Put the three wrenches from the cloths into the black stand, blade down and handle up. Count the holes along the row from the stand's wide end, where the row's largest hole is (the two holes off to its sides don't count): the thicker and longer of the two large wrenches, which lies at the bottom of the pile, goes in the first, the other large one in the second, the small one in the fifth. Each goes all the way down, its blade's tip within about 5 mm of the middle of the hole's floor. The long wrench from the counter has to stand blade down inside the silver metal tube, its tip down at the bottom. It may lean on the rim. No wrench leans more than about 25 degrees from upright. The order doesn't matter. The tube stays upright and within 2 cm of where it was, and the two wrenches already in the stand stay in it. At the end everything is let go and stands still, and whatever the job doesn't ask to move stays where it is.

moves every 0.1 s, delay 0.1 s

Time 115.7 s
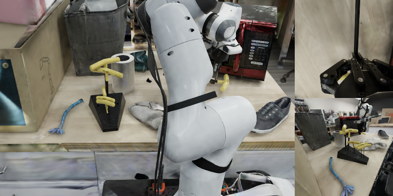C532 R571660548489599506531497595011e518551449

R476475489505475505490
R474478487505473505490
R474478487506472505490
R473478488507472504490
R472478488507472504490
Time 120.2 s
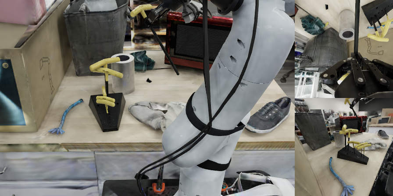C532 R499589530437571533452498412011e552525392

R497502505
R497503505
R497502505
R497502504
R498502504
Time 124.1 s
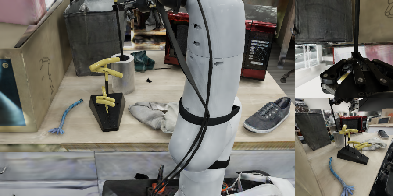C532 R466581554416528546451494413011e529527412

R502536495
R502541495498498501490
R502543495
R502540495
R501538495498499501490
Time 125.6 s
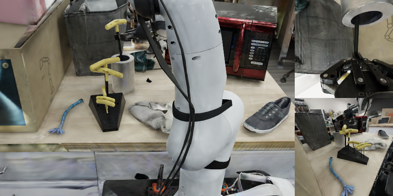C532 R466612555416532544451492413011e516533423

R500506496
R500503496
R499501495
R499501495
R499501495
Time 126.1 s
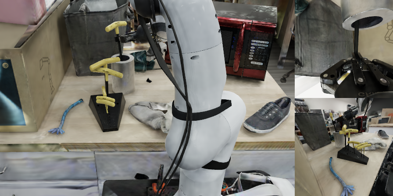C532 R466614555416532544451492413011e516533424

R499501495
R499501495
R500501495
R500501496
R500501496
R500501496
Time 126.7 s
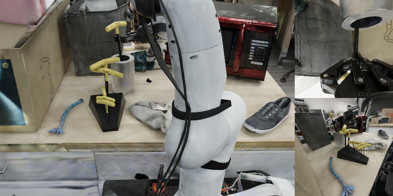C532 R466614554415531543452491413011e517533424

R499501496
R499501497
R500501497
R500501497
R500501497
R500501497
R500501498
hold
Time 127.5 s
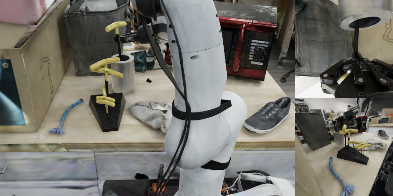C532 R466614554415530543452490413011e517533424

hold
hold
hold
R501501500499500499528
R501501500499500499528
R500501500499500499528
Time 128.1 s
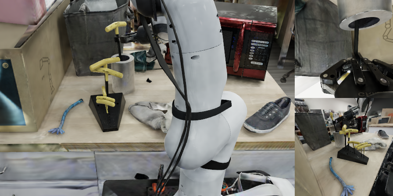C532 R466614553415530543452490413016e517533424

R500499501500500499519
R500498502500501499511
R501498502
R501498503
R501498503
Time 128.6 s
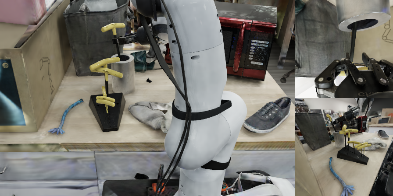C532 R466614553415531543453490413039e517533424

R501499502
R501499502
hold
hold
hold
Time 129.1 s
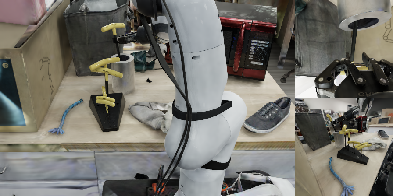C532 R466614553415531543452491413039e518532423

R512496495
R524491488
R535483482
R541476475
R541466472500500502511
R539459470500500503511
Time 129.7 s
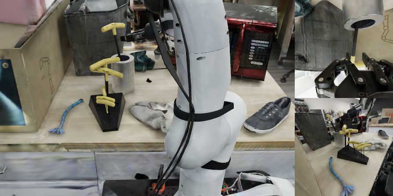C532 R474611552416533543451492413039e522530421

R530461474500499503511
R522467477500499504500
R511480483500499503500
R504492488
R500500491
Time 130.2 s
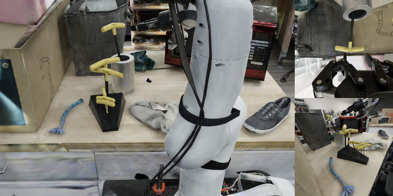C532 R487597545416531544452491413053e536526410

R499504494
R498504495
R498502496
R499500498
hold
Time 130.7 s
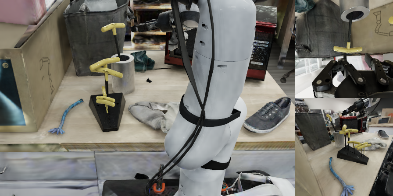C532 R486598544415532543452490413053e537525409

hold
hold
hold
hold
hold
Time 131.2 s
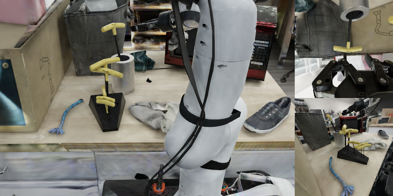C532 R487598543415531543452490413053e538525409

hold
hold
hold
hold
hold
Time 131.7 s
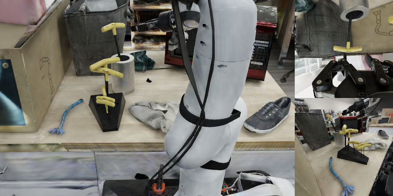C532 R487598543415531543452490413053e538525409

hold
hold
hold
hold
hold
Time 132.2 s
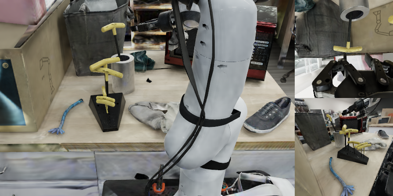C532 R487598543415531543452490413053e538525409

hold
hold
hold
hold
hold
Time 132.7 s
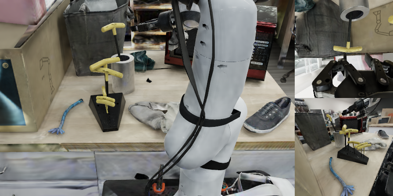C532 R487598543415531543452490413053e538525409

done
